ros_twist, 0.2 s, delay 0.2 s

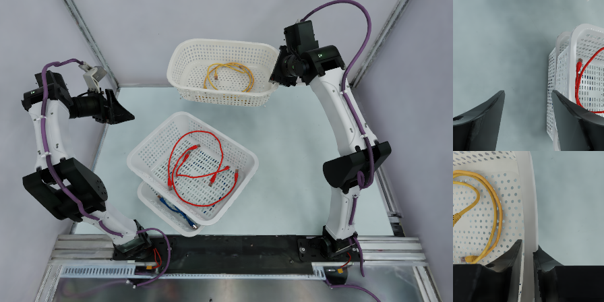R 474 -124 306, 73 16 -67, -13 -93 -36, 11. L 374 360 255, 59 -62 -52, -50 -79 37, 58. Camera -123 15 854, 51 2 -86, 1 -100 -2

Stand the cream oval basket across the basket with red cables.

right_twist: {linear: {x: -0.090, y: 0.082, z: 0.009}, angular: {x: 0.01, y: 0.00, z: 0.53}}
right_gripper: {position: 0.000}
left_twist: {linear: {x: 0.027, y: 0.079, z: -0.011}, angular: {x: -0.01, y: -0.10, z: 0.16}}
left_gripper: {position: 0.058}
